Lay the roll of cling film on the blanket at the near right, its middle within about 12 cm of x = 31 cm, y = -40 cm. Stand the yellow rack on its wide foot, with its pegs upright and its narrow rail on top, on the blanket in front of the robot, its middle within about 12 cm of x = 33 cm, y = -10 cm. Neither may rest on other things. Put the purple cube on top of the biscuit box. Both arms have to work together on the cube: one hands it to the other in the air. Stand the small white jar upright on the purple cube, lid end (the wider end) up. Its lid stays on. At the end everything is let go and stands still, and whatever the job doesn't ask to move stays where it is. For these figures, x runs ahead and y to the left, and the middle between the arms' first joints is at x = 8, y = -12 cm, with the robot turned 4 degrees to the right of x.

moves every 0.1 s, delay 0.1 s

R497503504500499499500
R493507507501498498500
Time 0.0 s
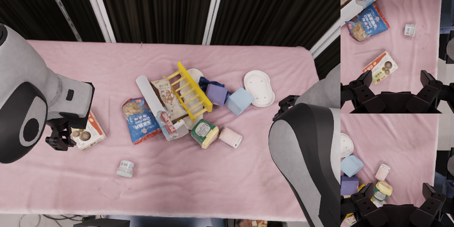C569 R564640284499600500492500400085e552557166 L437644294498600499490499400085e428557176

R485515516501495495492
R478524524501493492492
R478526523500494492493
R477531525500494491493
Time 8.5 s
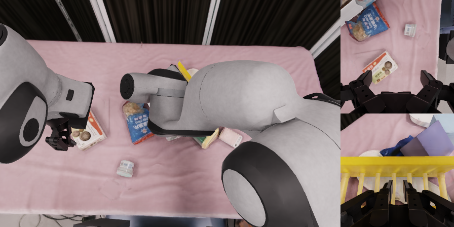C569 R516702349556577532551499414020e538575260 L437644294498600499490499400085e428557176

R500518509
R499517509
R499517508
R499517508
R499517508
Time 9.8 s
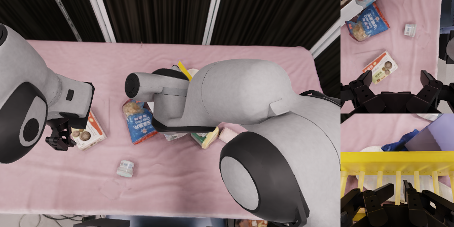C569 R516707351553578532551500414020e538579263 L437644294498600499490499400085e428557176

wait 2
R499498499
R498497499
R497494498
R495491497500500498500
R494489496
R493486495
R495487494
R496488494
R498489494
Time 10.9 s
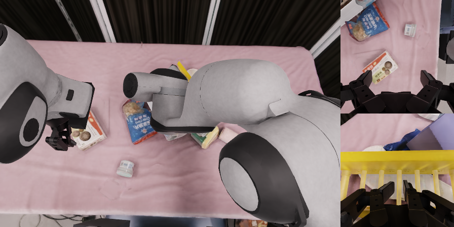C569 R515706352553578532552500414020e538578263 L437644294498600499490499400085e428557176

R500489494
R501489494
R501489495
R501489495
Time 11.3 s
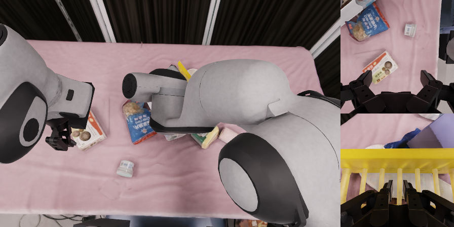C569 R514706351553578533552500415020e538578263 L437644294498600499490499400085e428557176

R501490495
R501491496
R501493497
R502496498
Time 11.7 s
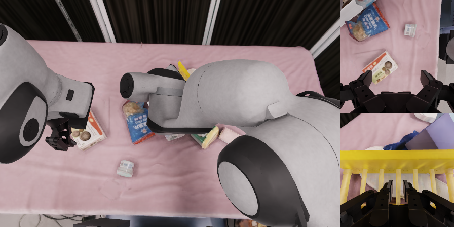C569 R514704351555577532551500414020e537578262 L437644294498600499490499400085e428557176

R502499498
R502501498
R502502499
R502502500
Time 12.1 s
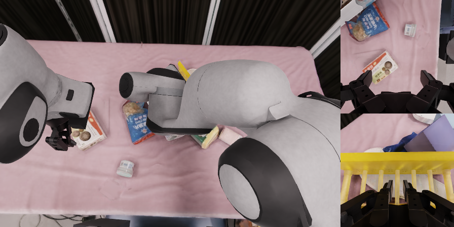C569 R514703350555577532551499414020e537577261 L437644294498600499490499400085e428557176

hold
hold
hold
hold
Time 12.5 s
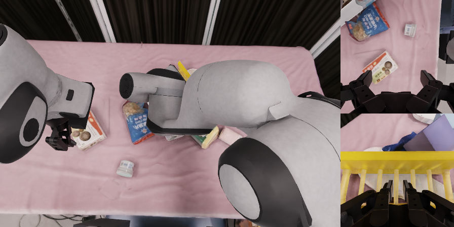C569 R514704350555577532551499414020e537577261 L437644294498600499490499400085e428557176

hold
hold
hold
hold
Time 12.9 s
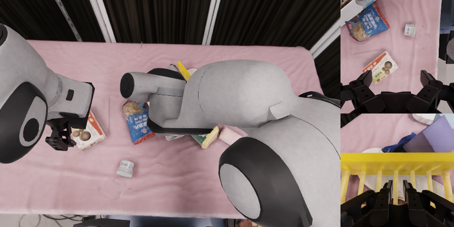C569 R515704350555577531551499414020e537577261 L437644294498600499490499400085e428557176

R498500501
R498501502
R499502504501500501500
R500503505
R501505506
R502507506
R503508506
R501508506
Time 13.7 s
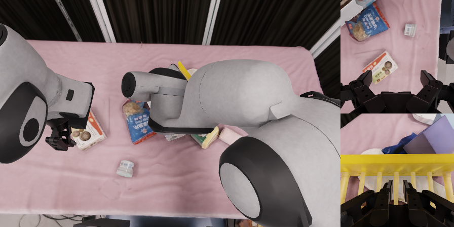C569 R516704351555578531551499414020e538577261 L437644294498600499490499400085e428557176

R500508505
R498508504
R498507504
R498507504
R498507504
R498507504
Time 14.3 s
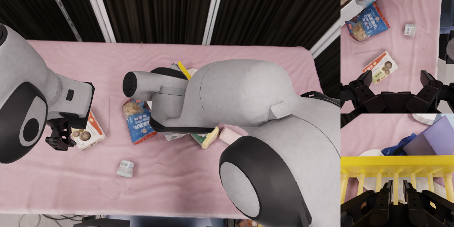C569 R516704351555578531551499414020e538577262 L437644294498600499490499400085e428557176

R498505505
R499503505
R499501505
R500499503
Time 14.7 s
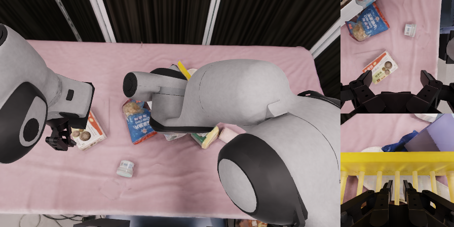C569 R516706351554578531551499414020e537578262 L437644294498600499490499400085e428557176

hold
hold
hold
hold
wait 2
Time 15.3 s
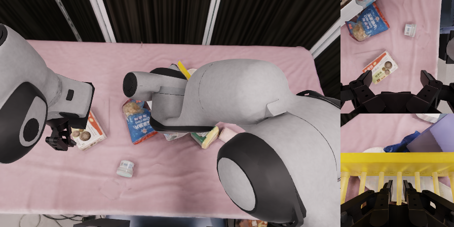C569 R516706352554578532551499414020e537579263 L437644294498600499490499400085e428557176

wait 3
R501499498
R501499498
R501499498
R501499498
R501499498
R501499498500500500481
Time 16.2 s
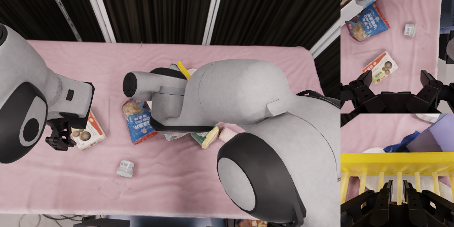C569 R516706352554578532551500414020e537579263 L437644294498600499490499400085e428557176

R501499498500500500481
R500499499500500500481
R500499499500500500491
R500499499500500500491
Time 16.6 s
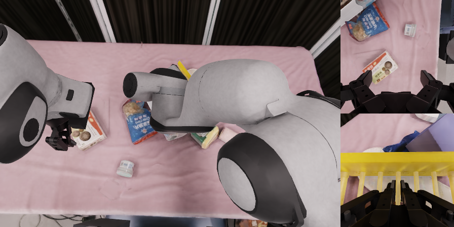C569 R516706352554577532551500414009e537579263 L437644294498600499490499400085e428557176

R500499500500500500491
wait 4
R499498500
R498497499
R494491497
R491485494
R489469491500500501491
R489455489
R490441480496502507491
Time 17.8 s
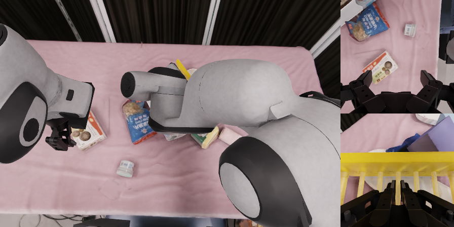C569 R514703352554577534552501414009e537577261 L437644294498600499490499400085e428557176

R493432472493503512491
R496437463491504518491
R497447458490503522491
R498465454490503524491
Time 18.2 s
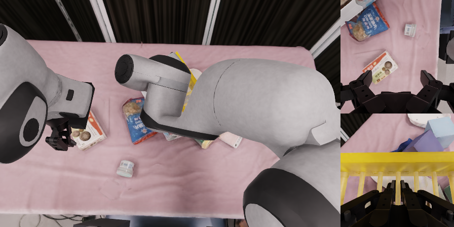C569 R510684346544585529547505412009e541565249 L437644294498600499490499400085e428557176

R497480451490503524491
R494492450490503525491
R492498450490503525491
R491500452491503525491
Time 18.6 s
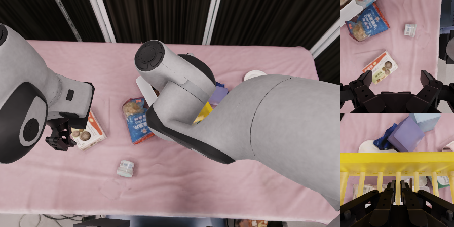C569 R509677335526594520541508409009e546556236 L437644294498600499490499400085e428557176

R491500453492503525491
R490499455493503525491
R490497455494503525491
R490496456495503525491
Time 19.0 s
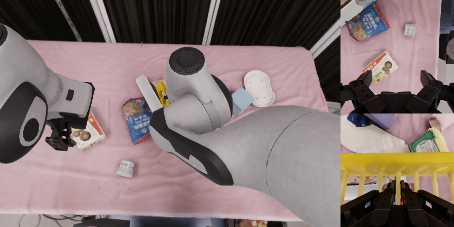C569 R506680318497600508533508406009e547552223 L437644294498600499490499400085e428557176

R490496457495503525491
R490496458496503524491
R488496459496503525491
R486495458495503525491
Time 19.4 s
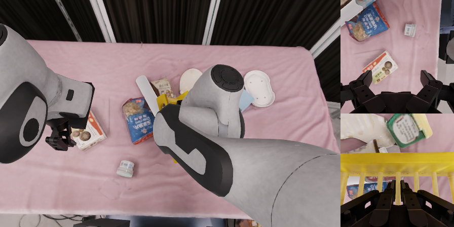C569 R504681304473596502525509404009e546550213 L437644294498600499490499400085e428557176

R485494457494502526491
R483492457494502527491
R482491457494502528491
R482490458494503528491
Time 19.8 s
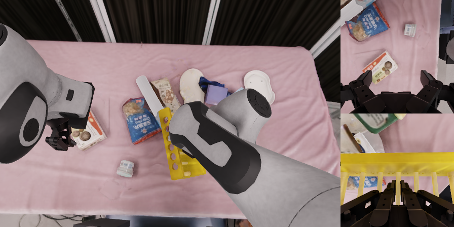C569 R502682291451587498517507402009e546549206 L437644294498600499490499400085e428557176

R481490458495503528491
R481492460495503529491
R481494461496504529491
R481505467497504528491
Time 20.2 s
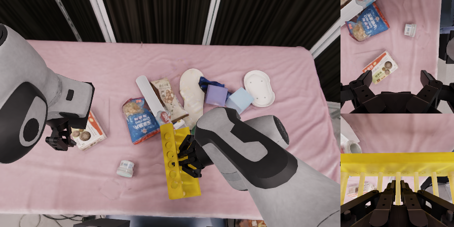C569 R500684277431572493511502401009e548549203 L437644294498600499490499400085e428557176

R482515473497504526491
R484515484498503521491
R485525498499502515491
R487530511501502511491
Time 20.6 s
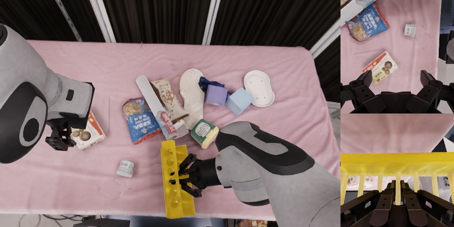C569 R498687265418557493508499400009e550549206 L437644294498600499490499400085e428557176

R487531518502501509491
R487524521502501508491
R489522523502502506491
R490520524503502505491
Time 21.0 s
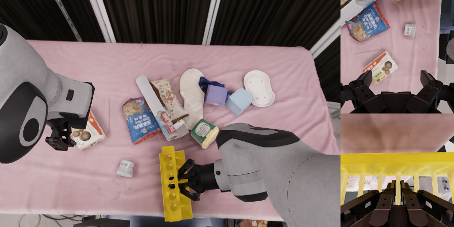C569 R497696263415552492508497400009e550551222 L437644294498600499490499400085e428557176

R491518524504502504491
R492517523504502504491
R493515522504502504491
R494514521504502504491
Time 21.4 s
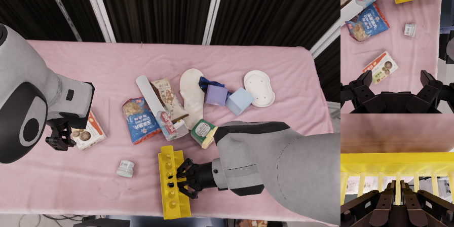C569 R496700264415551491508496400009e551554231 L437644294498600499490499400085e428557176

R494514521505503503491
R494514521505503503491
R494514520504502503491
R494511520504502503491
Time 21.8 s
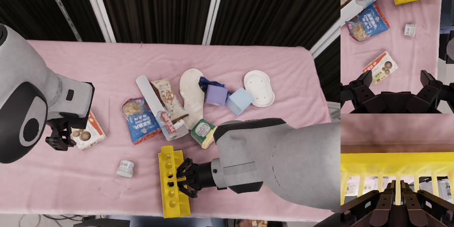C569 R496703265414551491508496400009e551556236 L437644294498600499490499400085e428557176

R494508520504502503491
R494506519505502503491
R495505518505502503491
R495504518504502503491
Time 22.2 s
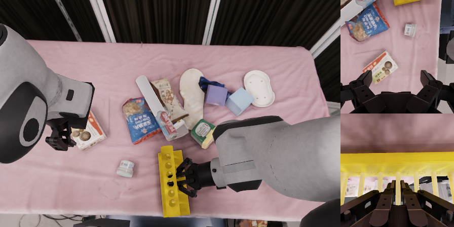C569 R496704265414551491508496400009e551557238 L437644294498600499490499400085e428557176

R495504518504503503491
R495504515503502502491
R496504510502501502491
R497502504
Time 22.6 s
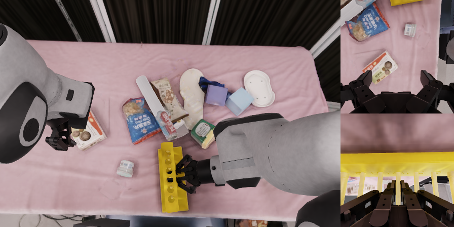C569 R495705269414550494506499400009e551558240 L437644294498600499490499400085e428557176

R498500501
hold
hold
hold
R500499499500500500514
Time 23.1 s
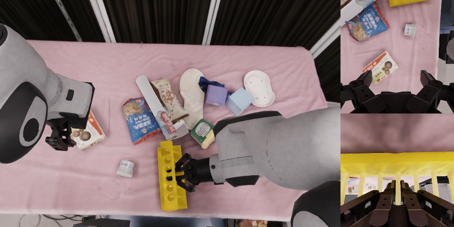C569 R494706270413549494506500400009e551559242 L437644294498600499490499400085e428557176

R500499499500500500508
R500499499500500500508
hold
hold
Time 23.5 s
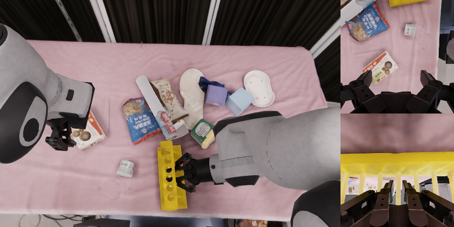C569 R494706270413549495506500400017e551559242 L437644294498600499490499400085e428557176

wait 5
R504497499
R508495499
R520488500
R531480501
R539467505499503497500
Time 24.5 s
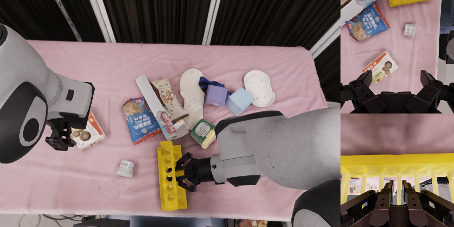C569 R496706270413549495506500400017e552558240 L437644294498600499490499400085e428557176

R542456510497507494500
R531447514494511488505
R518442516493514484505
R507447517492516480508
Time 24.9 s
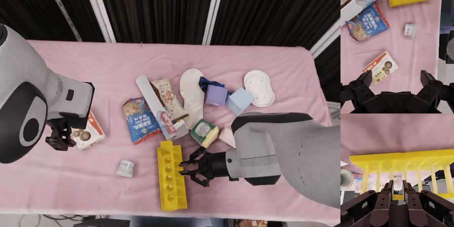C569 R507697276415552500498497400019e554554229 L437644294498600499490499400085e428557176

R501453516492517478500
R497464515492517477507
R496473516492517477500
R495482519492518478508
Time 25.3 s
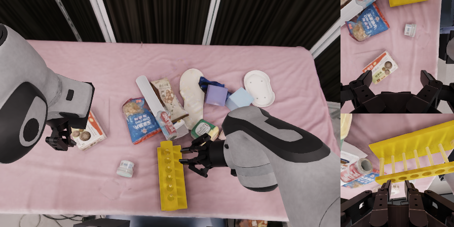C569 R506684283426567509480491403027e550549205 L437644294498600499490499400085e428557176

R494488521492518478505
R491492525492519478508
R488493529492519479500
R485494531492520479508
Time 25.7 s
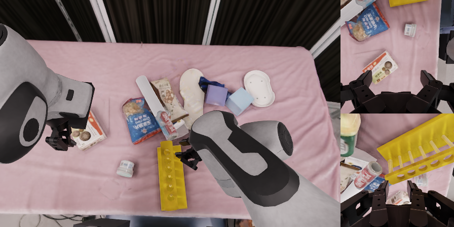C569 R505681287441580513463488408034e548549197 L437644294498600499490499400085e428557176

R483497533493520480505
R483501535493520480509
R483504537493520481505
R483506538493521482508
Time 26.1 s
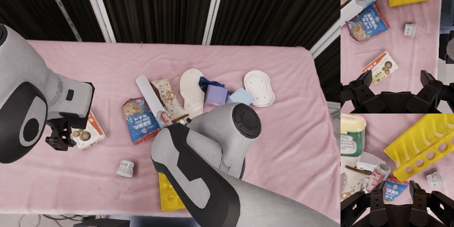C569 R501679293463592514445490417042e545549198 L437644294498600499490499400085e428557176

R482506540494521483500
R481508540495521484508
R479509539494521484500
R479511535494520486507
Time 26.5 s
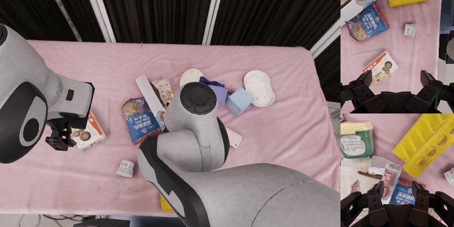C569 R498681302489599512427500431052e543550212 L437644294498600499490499400085e428557176

R480511533494518488500
R481510530495516490500
R485507523497511494500
R487505520498509495500
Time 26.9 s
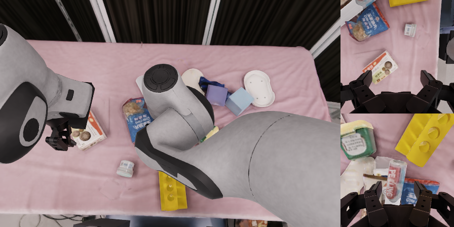C569 R495685309504600505418506444057e546553228 L437644294498600499490499400085e428557176

R489504517500508494500
R491502516501508493500
R490502516501508493500
R490502516501507494500
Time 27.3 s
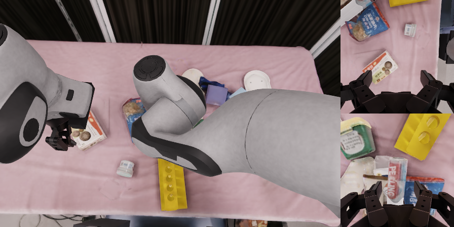C569 R494687312509600501414508449057e548557236 L437644294498600499490499400085e428557176

R490502517501507494500
R491502516501506495500e489510515
R492501514502505496500e490507511
R493499512503504497500
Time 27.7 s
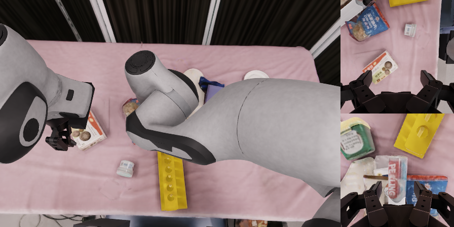C569 R493688313513599498413511452057e547559241 L437644294498600499490499400085e428557176

R493497509503503498500
R494495508503503498500
R495494508504503499500
R495495507503502499500
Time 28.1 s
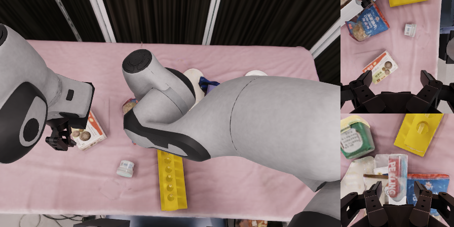C569 R492689315515599497412512454057e545560242 L437644294498600499490499400085e428557176

R497498505503501499500
R499500503
hold
hold
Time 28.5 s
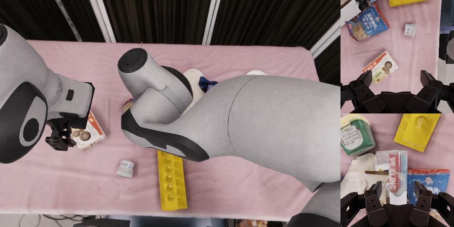C569 R491688316516599500411514456057e545560242 L437644294498600499490499400085e428557176

hold
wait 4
R500503500
R501506500
R502516499
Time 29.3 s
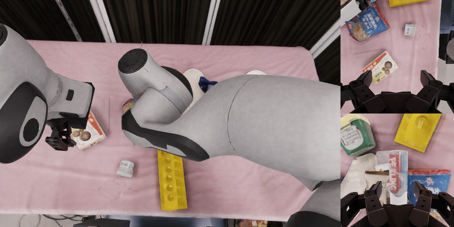C569 R491688316516599500412514456057e545560242 L437644294498600499490499400085e428557176

R503525499
R503532499
R503534498e489510512
R502531497499499501500e487508509
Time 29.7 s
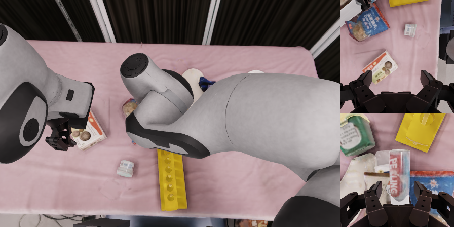C569 R492694317517599500412515456057e544562246 L437644294498600499490499400085e428557176

R501522497
R499515496
R499510498
R501508499
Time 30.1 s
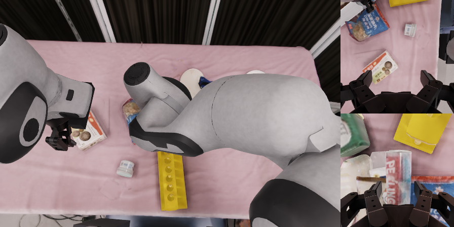C569 R493702316518598499412516455057e541565249 L437644294498600499490499400085e428557176

R502509500e491500496
R502510500e489500496
R500510498
R498509495500499503500
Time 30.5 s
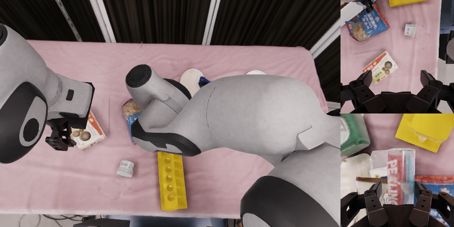C569 R494705317519598500412517455057e539566250 L437644294498600499490499400085e428557176

R497505495499500504500
R499503495499500504500
R500500496499501504500
R499499496499500504500
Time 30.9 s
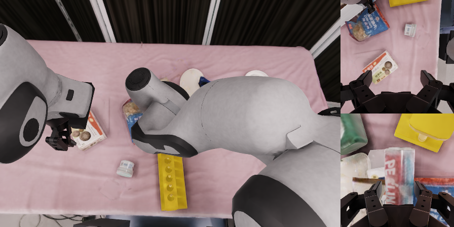C569 R494707317519598501413517455057e538567250 L437644294498600499490499400085e428557176

R499499495499500503500
R499499495499500503500
R500499495499500503500
R501498496
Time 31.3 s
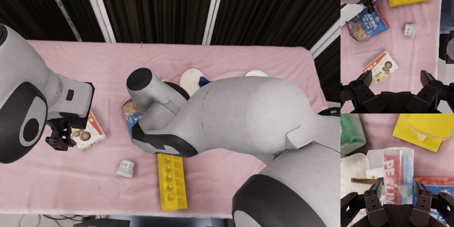C569 R494707317518598501412516455057e538567250 L437644294498600499490499400085e428557176

R501497498
R502495498
R501495499
R501496499
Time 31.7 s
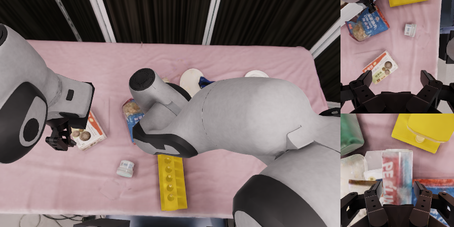C569 R494707316516599500412514455057e538566250 L437644294498600499490499400085e428557176

R501498499
R500500499
hold
hold
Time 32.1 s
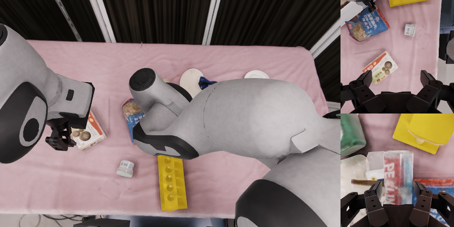C569 R494706316516599500412514455057e538565249 L437644294498600499490499400085e428557176

hold
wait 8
R499501501500500500460
R499501501500500500460
R499501501500500500460
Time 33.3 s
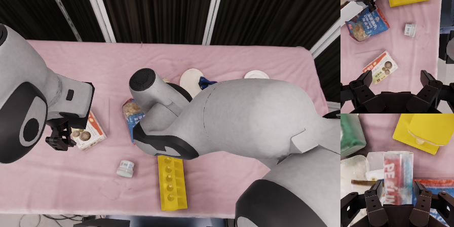C569 R494706316516599500412514455056e538565249 L437644294498600499490499400085e428557176

R499501501500500500460
R499501501500500500460
R499501501500500500460
hold
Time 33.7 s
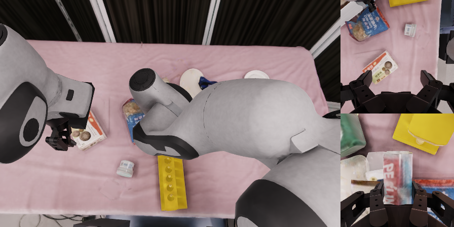C569 R494706316516599500412514455043e538565249 L437644294498600499490499400085e428557176

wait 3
R499497501
R498492501
R497479500
R496467500
R503447499499498499490e504477465
R511429499499497499490e509470453
R529422493499493499490
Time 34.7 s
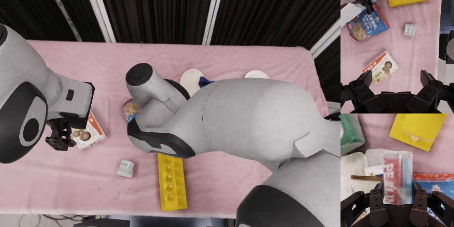C569 R491701317514599499412512454043e538564246 L437644294498600499490499400085e428557176

R543421487500489500490
R540442485500491500490
R547464477499491500490
R550482472498490500490
